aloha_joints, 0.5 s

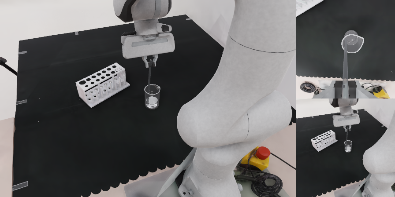R joints -7 4 10 -131 4 108 45, 414 35 236, -46 4 -89, 1 -100 -5, 7. Camera -231 298 742, 66 -26 -71, -35 -94 2
[-0.127, 0.068, 0.183, -2.294, 0.063, 1.884, 0.791, 0.09]

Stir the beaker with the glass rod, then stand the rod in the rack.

[-0.127, 0.073, 0.171, -2.285, -0.081, 1.867, 0.791, 0.00]
